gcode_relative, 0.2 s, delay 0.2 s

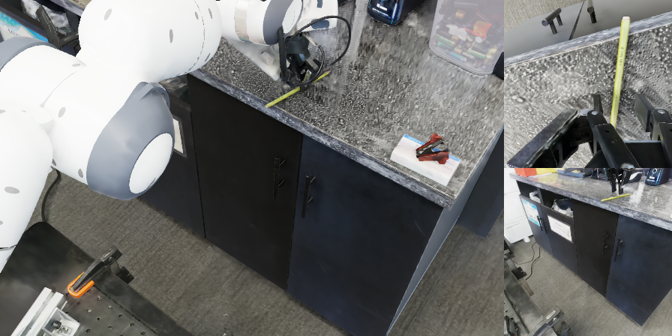R 823 96 34, 20 -5 -98, 20 98 -1, 35. Camera 109 -378 822, 48 40 -78, 64 -77 0

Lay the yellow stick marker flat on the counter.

G91 G1 X1.5 Y-0.4 Z-5.8 A0.0 B0.0 C0.0 S35.3
